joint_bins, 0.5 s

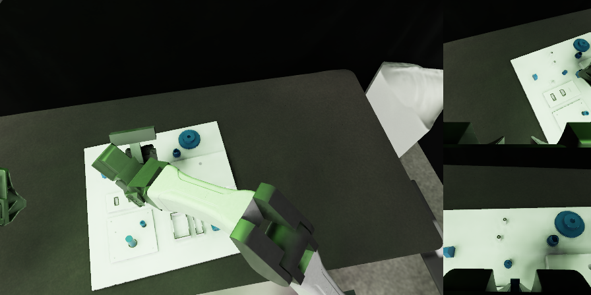R joints 49 128 103 -30 32 37, 407 105 70, 72 2 -69, 1 -100 -1, 9. L joints 28 84 81 -55 32 38, 326 349 207, 64 -25 -73, -34 -94 3, 35. Camera 14 -4 827, 50 -9 -86, -19 -98 0

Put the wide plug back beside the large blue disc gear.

103 113 99 157 111 102 0 128 128 128 128 128 128 118
